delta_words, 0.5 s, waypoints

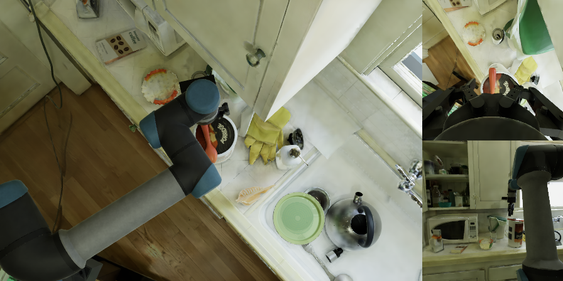R -24 1247 287, -2 100 5, 97 1 23, 82. Camera 1535, 0 98 18, 100 0 0

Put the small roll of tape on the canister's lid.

R left 1 up 6 tipaway 0 open 3
